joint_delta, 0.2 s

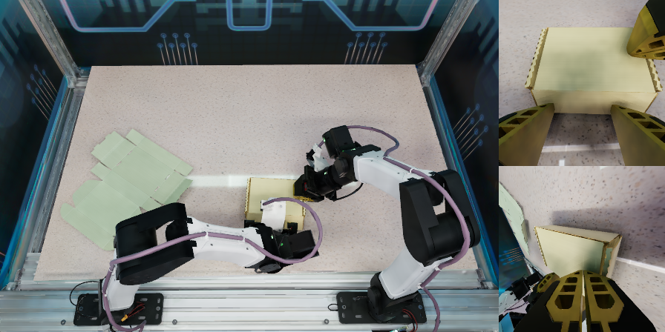R joints 16 95 52 -33 -35 25, 273 -124 52, 2 61 -79, -5 -79 -61, 0. L joints -77 114 67 -27 -42 -66, 199 -52 29, 70 -4 -71, -7 -100 -1, 75. Camera -163 7 951, 50 -1 -86, -1 -100 0

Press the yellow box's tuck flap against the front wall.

R511501501497522507501 L511507499516504514501
